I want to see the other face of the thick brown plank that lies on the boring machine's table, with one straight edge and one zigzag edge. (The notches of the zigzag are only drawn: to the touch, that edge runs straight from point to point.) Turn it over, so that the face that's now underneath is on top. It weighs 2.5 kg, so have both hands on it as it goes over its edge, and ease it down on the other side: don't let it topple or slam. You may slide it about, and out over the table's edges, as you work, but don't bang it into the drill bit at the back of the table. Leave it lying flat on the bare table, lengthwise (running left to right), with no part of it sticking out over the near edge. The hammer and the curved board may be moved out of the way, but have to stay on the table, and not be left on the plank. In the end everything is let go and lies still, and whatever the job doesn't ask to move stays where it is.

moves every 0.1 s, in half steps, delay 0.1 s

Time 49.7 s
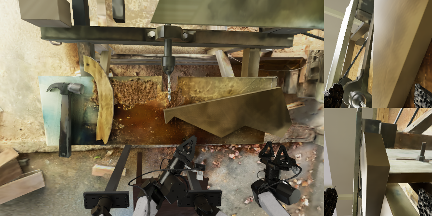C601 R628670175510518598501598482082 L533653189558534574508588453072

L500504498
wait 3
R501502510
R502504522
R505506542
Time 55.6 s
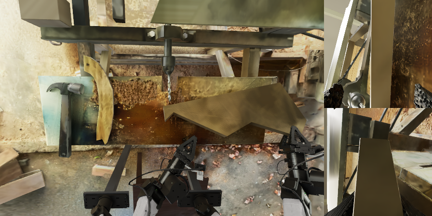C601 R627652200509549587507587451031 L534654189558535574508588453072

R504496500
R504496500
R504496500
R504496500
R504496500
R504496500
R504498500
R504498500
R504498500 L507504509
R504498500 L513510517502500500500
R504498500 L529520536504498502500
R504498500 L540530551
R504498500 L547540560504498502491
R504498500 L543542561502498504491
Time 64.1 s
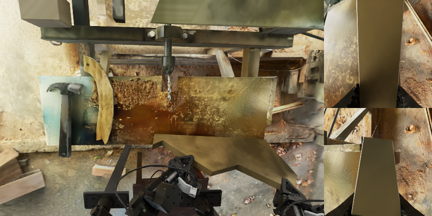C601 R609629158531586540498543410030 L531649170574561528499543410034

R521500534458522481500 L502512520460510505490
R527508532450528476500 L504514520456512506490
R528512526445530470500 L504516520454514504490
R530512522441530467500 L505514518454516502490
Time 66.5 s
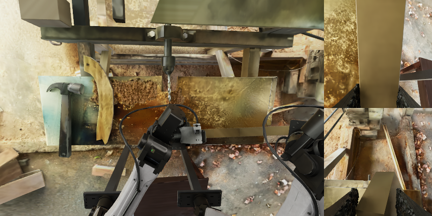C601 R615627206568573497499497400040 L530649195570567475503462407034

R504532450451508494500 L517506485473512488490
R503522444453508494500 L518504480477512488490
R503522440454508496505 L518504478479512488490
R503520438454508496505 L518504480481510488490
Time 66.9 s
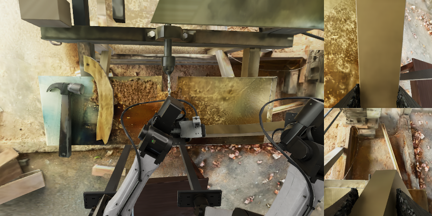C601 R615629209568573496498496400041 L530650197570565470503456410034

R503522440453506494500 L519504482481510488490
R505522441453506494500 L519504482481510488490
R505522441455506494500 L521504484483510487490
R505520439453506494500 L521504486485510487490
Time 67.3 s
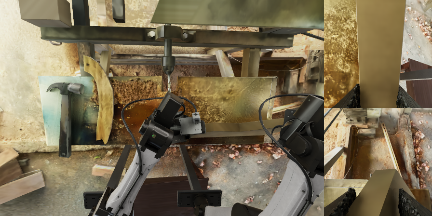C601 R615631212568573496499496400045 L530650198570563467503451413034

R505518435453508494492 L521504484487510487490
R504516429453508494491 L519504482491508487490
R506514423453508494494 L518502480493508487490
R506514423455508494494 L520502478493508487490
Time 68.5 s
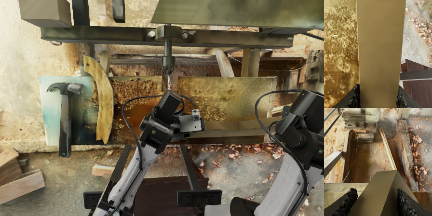C601 R615631213572570494497494400042 L530650199571562465503449414034

R498514432460502507500 L518502480493508489490
R497514434463502509500 L519502482493508489490
R497516436463502509500 L519502482493508489490
R497516436465502509500 L519502482493508489490
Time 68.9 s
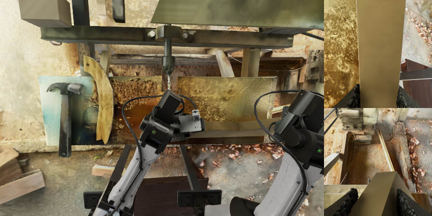C601 R616631212573568491496492400040 L530650199571561465502449414034

R495516442467502511500 L519502482493506489490
R494516446469502511500 L517502485493506491490
R492516450471500512500 L517502485493504491490
R490514455475500512500 L517502487493504491490
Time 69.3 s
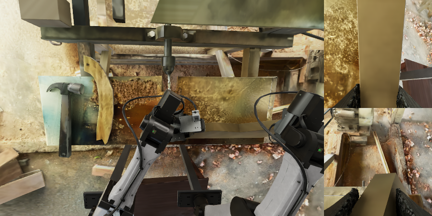C601 R616631209573567488495488401039 L530650198571560464500449414034

R489514461477500512500 L517504489493504493490
R487512467479498512500 L515502489496502494490
R485512469481498512500 L515502489496502494490
R484510473483498511500 L515502491496502494490
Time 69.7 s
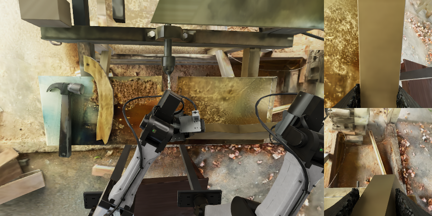C601 R617632207572567484493484402038 L530650198572559463498448415034

R482506481487496509500 L515502491
R481506488489496509500 L513502493
R481506488489496509500 L515502493
R481504488489496509500 L515502493
R479504488489496509500 L515502493
R479504488489496509500 L515502493
R481504488489496509500 L515502493
R481504488489496509500 L513502493
R479504488489496509500 L515502493
R479504488489496509500 L515502493
R481504488489496509500 L515502493
R475504492491496509515 L515502493
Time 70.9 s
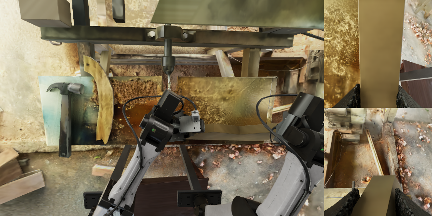C601 R618632205572567482493482402038 L531650198572558462497448415034

R472504496491494509515 L513502493
R470504502493494509509 L515502493
R467504515498492506500 L515502493
R463504519498492506500 L513502493
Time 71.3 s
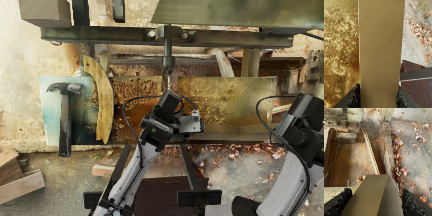C601 R617632204571567480493478403052 L531650198572558462497448415034

R462504521498492506500 L515502493
R465502517498492506500 L515502493
R465502515500492506500 L515502493
R465500515500492506477 L515502493
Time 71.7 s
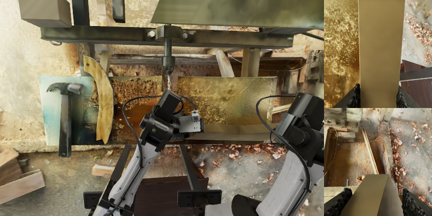C601 R617632204571567479493477403052 L531650198572558462497448415034

R465502515500492506477 L513502493
R465500513500494506486 L515502493
R463502511502496506493 L516502495
R463502511502496506493 L516502495
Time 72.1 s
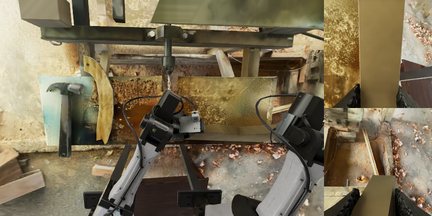C601 R618632204571567480495476403037 L531650197572558462497448415034

R463502511502496506493 L516502495
R463502511502496506490 L514502495
R463500511502496506490 L516502495
R463502511502496506490 L516502495
R463502511502496506490 L516502495
R463502511502496506490 L516502495
R463502511502496506490 L514502495
R463502511502496506490 L516502495
R463502511502496506490 L516502495
R463502511502496506490 L516502495
R463502511502496506490 L516502495
R463502511502496506490 L516502495
R463502511502496506490 L516502495
R463502511502496506490 L516502495
R471502510 L506500498498500498517
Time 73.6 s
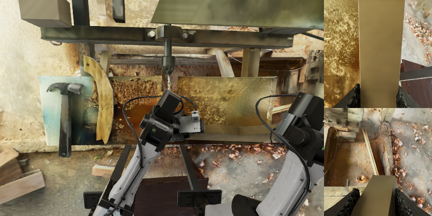C601 R618632204571567480495476403037 L531650197572558462497448415034

R477502510502498504490 L498498498498500500517
R483502509 L496494502500500498538
R485502511 L495468518511498493526
R483504513 L489442535519498486522
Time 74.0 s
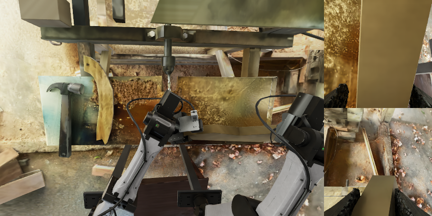C601 R618632204571567479495476403037 L530656193568558455499439421068

R483504515 L481430542523498486509
R483504515 L472420546540494493515
R483504515 L460418547550490500511
R483504515 L451410544565488507506
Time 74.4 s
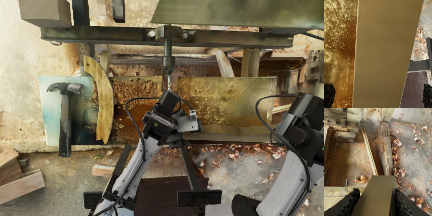C601 R618632204571567479495475403036 L525658190564559452503435424093

R483504515 L463380563587488503500
R483504513 L482376574584488493500
R483504513 L486384575584486495500
R487504511 L481402568582484501500
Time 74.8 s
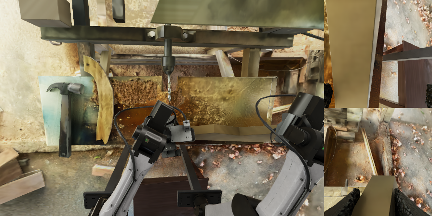C601 R618632204571567479495475403036 L518651190559573465508452413093

R487504511 L474410554585482507500
R487504511 L474398552589482507500
R487504511 L478390546591482507500
R489504511 L477386540589482507500
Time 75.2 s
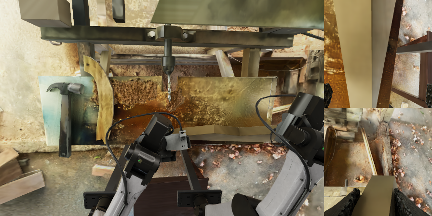C601 R618632204571567479495475403036 L512653188550585482514471405094

R489504513 L479390532587482507500
R489504513 L480394532585480505500
R489504513 L486404545591480503500
R489504513 L487410557595478502500
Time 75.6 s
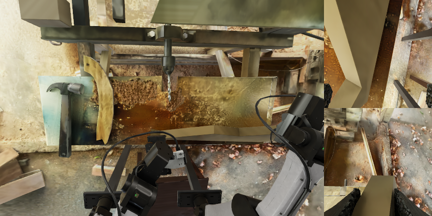C601 R618632203571567479495474404036 L505651180536593501517494402094

R489504513 L491412559596478500500
R491504513 L495408563598478498500
R489504513 L501408566598476494500
R489504513 L504408568598476492500
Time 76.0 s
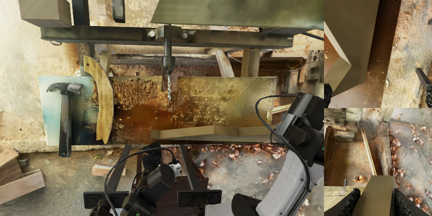C601 R618632203571567479495474404036 L498657173518595525513523404094

R489504513 L508410572598474490500
R489504513 L512412571599474488500
R489504513 L516414575599474484500
R491504513 L520412579597474480500
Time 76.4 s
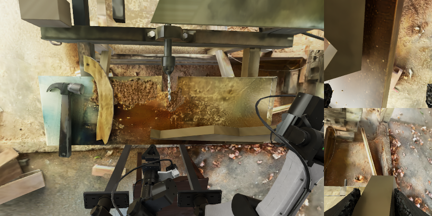C601 R618632203571567479495474404036 L493664169503587549505548413094

R489504513 L529396582584476471500
R489504513 L539382583571478462500
R489504513 L543380579559480457500
R489504513 L538398569553482462500
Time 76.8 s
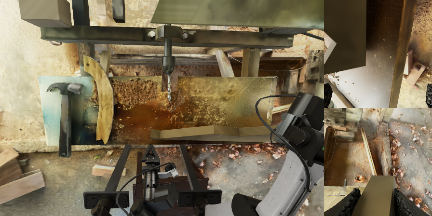C601 R618632203571567479495474404036 L492664172498577564504564423094

R489504513 L535414561551484466500
R489504513 L533426556550484468500
R489504513 L535428555548486468500
R489504513 L535422557547486466500
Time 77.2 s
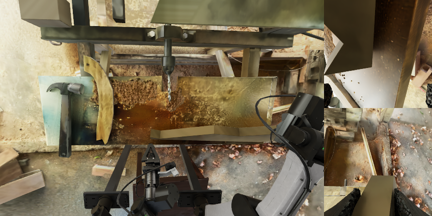C601 R618632203571567479495474404036 L491666173496573569504569427094

R489504513 L537418559545486462500
R491504513 L539420559541488463500
R489504513 L539424557539490463500
R489504513 L539422555537490465500
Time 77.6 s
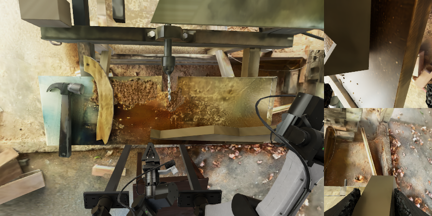C601 R618632203571567479495474404036 L491668174496570571505571430094

R489504513 L537418555537490465500
R489504513 L537412555537488465500
R491504513 L537410555537488465500
R489504513 L534410553535488465500
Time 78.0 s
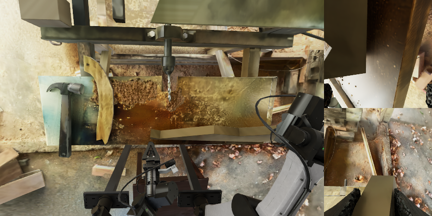C601 R618632203571567479495474404036 L491669174496570571505572430094

R489504513 L534410553535490465500
R491504513 L536414549533490465500
R489504513 L538420543529494468500
R489504513 L533430537526494470500
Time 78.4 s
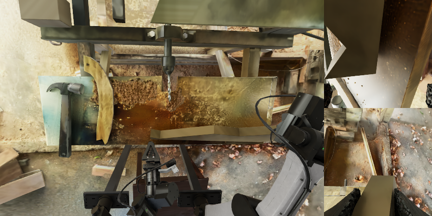C601 R618632203571567479495474404036 L492665176497566575508575435094

R489504513 L530446530518496474500
R489504513 L524466522512498481500
R489504513 L517480513507500487500
R491504513 L511492507503500492500
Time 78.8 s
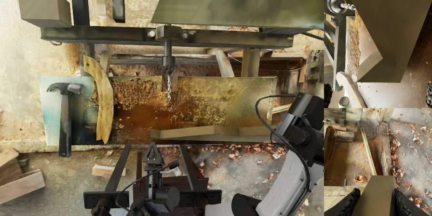C601 R618632203571567479495474404036 L495659180501559581516579442094

R489504513 L506496502
R489504513
R489504513
R489504513
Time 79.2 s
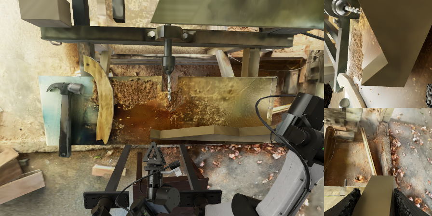C601 R618632203571567479495474404036 L496658180502558582518580443094

R489504513 L502506504
R491504513 L505508508500502496500
R489504513 L505518518
R489504513 L508530525
R489504513 L508542525496506502493
R491504513 L508552523493508507493
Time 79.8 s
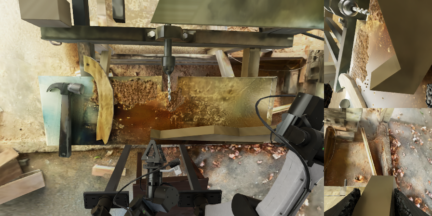C601 R618632203571567479495474404036 L496657184502555583524581446093

R489504513 L509546513493508507500
R489504513 L511540511493508507495
R489504513 L513536511493508507495
R489504513 L511538511493508507500
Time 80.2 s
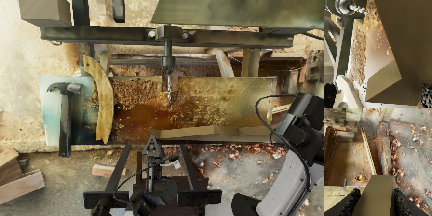C601 R618632203571567479495474404036 L496660187502556583522581445083

R489504513 L507538509493506507500
R489504513 L505540516492504505500
R489504513 L504544520492504505500
R489504513 L504544520492502503500
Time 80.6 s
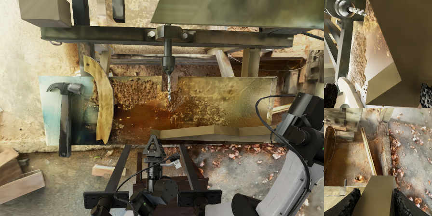C601 R618632203571567478495474404036 L496659188503556583520581445083

R489506515 L503546518492502503495
R489506515506498502504 L500500500500500500495
R489506515 L500500500
R489506515506498502490 L502492496
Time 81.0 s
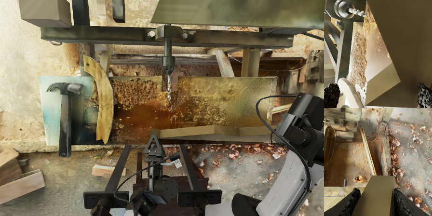C601 R618632203571567478495474404036 L496660188503556583520581445079

R489506515506498502490 L502492496
R489506515506498502504 L501490488
R489506517506498502500 L498494480
R487508517506498502500 L496500478
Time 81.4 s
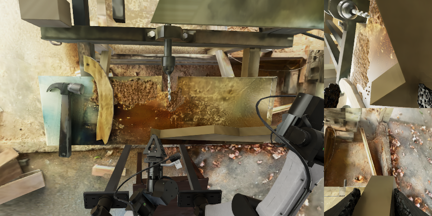C601 R618632203571567478495474404036 L497657188504554584522582447079

R487508517504498502490 L496512474493500507516
R487508517 L492524471489502509516
R488508519502498502490 L488532475485502511508
R489510519500498502490 L490534479485502511500
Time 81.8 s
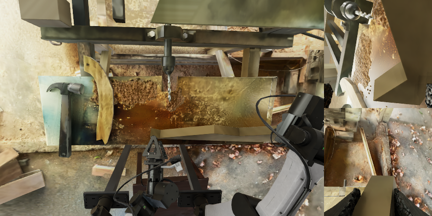C601 R618632203571567478495474404036 L497656187504555584523581446093

R487508517 L492532481487502509500
R489508515 L497530484489502507500
R489508515500498502490 L497528488489504507500
R489508515 L499526488489504507500
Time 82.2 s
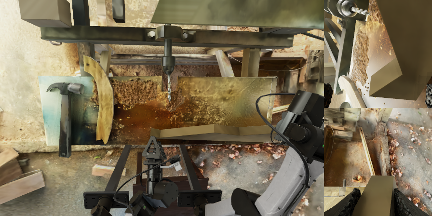C601 R618632204571566477495472404036 L496657186503556583522581445093

R489508513 L499526488489504507500
R489508511 L501526486489504507500
R489508511 L501528486489504507500
R489508511 L501528486489504507500
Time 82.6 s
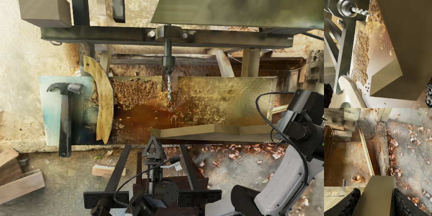C601 R618632204571566476495471404035 L496657187502556583522581445093

R489506511 L501528486491504507500
R489508511 L499528486491504507500
R489508511 L499524490492504505500
R489506511 L499522492494502504500
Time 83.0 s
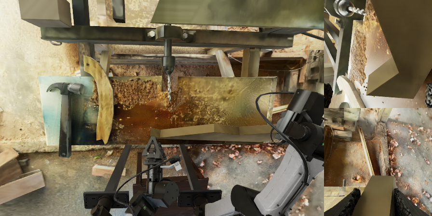C601 R618632204571566476495471404035 L496658186503558582521580443093

R489508511 L498518494
R489506511 L498512496
R489508511 L498506496
R489506511
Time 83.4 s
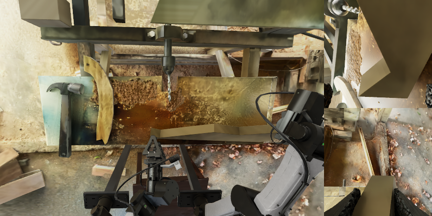C601 R618632204571566476495471404035 L496660185502559580519579441093

R489508511
R489508511
R489508511
R489508511
R489506511
R489508511
R489508511
R489508511
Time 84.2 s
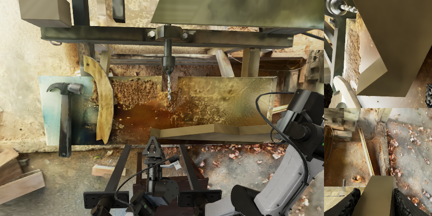C601 R618632204571566476495471404035 L496661185502560580519578441093

R489508511
R489506511
R489506511 L504504506
R489508511 L507510507
R489506511 L507514513
R489506511 L508512521
R489506511 L506504526
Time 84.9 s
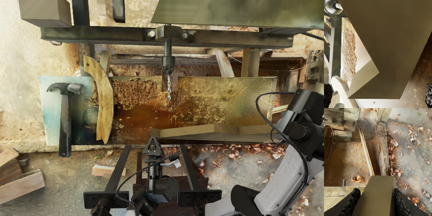C601 R618632204571566476495471404035 L496664185501561579518578440093

R489508511 L508500527
R489506511 L506494528
R489506511 L506494530502502498490
R489508511 L506496530502502498490
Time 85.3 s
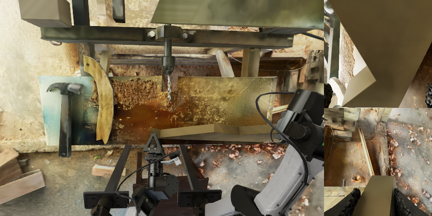C601 R618632204571566476495471404035 L496665186501561580519578440091

R489506511 L506492528502502498494
R489508511 L510492527
R489508511 L510492527
R489508511 L510492525
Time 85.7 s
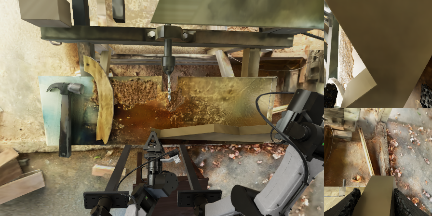C601 R618632204571566476495471404035 L496666188501561580519578440084

R489508511 L508492521
R489506511 L507492517
R489508511 L507492517
R489508511 L507492515
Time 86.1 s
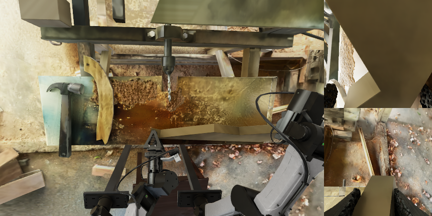C601 R618632204571566476495471404035 L496666189502561580519578440084

R489506511 L505492510
R489506511 L504492506
R489506511 L504492504
R489508511 L504492504
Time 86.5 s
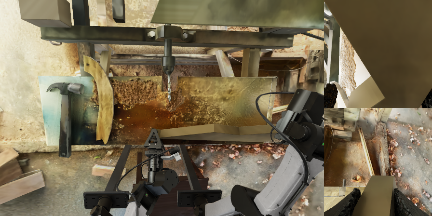C601 R618632204571566476495471404035 L496666190502561579518578440083

R489508511 L502494502
R489508511 L500496502
R489508511
R489506511
